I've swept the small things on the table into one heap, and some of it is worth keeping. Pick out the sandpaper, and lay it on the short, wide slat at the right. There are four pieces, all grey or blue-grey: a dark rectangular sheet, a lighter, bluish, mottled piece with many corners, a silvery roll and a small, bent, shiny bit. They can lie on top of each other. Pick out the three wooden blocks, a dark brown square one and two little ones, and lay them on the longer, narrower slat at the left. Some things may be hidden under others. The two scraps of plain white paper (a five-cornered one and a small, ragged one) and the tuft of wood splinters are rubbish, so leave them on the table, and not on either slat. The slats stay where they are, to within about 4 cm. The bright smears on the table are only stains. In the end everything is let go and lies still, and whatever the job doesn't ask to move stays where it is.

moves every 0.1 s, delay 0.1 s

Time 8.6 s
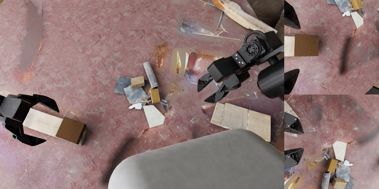C572 R548683307469593479443499582032e620631252 L432684279549586485471500404089e382584217

R474510501507467492500
R472511499507467493500
R473513500508467494500
R472514499509467495500e477487529
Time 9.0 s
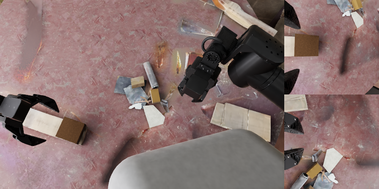C572 R538687307487597479414500552032e611629264 L432684279549586485471500404089e382584217

R473518499510467497500e479484527
R475520501510466497500
R479526500509469498500
R482529500509471500500
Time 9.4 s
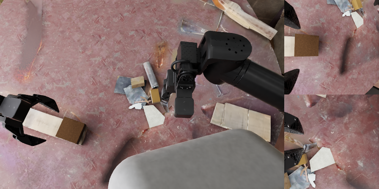C572 R526696306499600491400499499032e600625274 L432684279549586485471500404089e382584217

R493529500507477500500e489494509
R498527500505483500500e493495506
R502515502503492499500
R500505499
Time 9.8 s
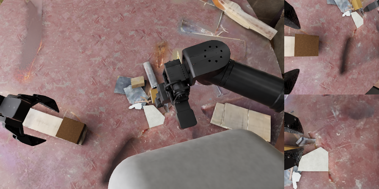C572 R523706306500600501405500469032e595624277 L432684279549586485471500404089e382584217

hold
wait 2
R500503499
R500505499
R500506499
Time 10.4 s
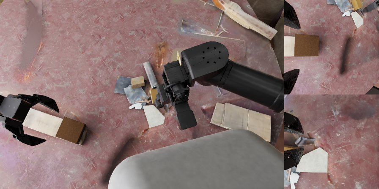C572 R523708306500600501405500469032e594624277 L432684279549586485471500404089e382584217

R500506499
R501506499
R501506499
R500504499
